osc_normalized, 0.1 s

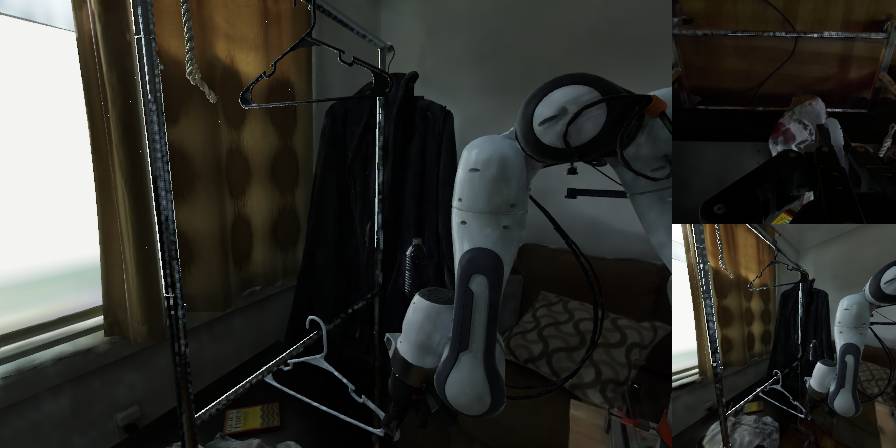R 457 49 268, 25 2 -97, -7 100 0, 6. Camera 185 595 838, 59 -78 -19, -80 -60 -1

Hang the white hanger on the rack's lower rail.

[0.063, 0.004, -0.036, -0.001, -0.021, -0.002, 1.00]
